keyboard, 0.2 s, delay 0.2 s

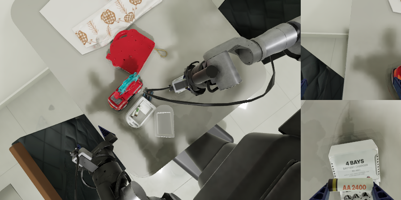R 167 753 109, -20 98 -6, -35 -1 94, 50. L -231 636 -114, -58 54 61, 73 2 68, 103. Camera 842, 0 100 4, 100 0 0

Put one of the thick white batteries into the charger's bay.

R> d9 w7 q2 x7
